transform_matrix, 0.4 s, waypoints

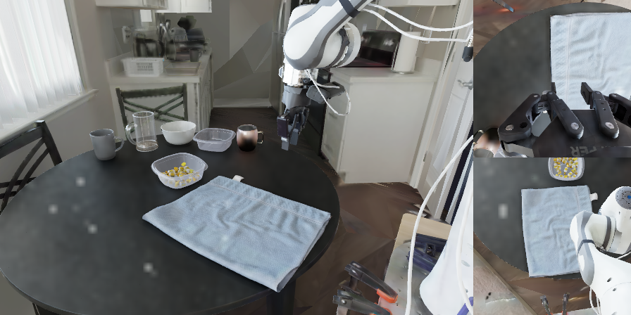R 443 -157 201, 5 2 -100, 5 100 2, 48. Camera 128 571 508, 51 -75 -41, -83 -56 0
matrix: -0.998 0.046 0.050 0.443 0.047 0.999 0.018 -0.157 -0.049 0.020 -0.999 0.201; gripper: 0.048

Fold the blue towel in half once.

matrix: -1.000 0.026 -0.001 0.508 0.026 1.000 0.006 -0.179 0.001 0.006 -1.000 0.055; gripper: 0.042
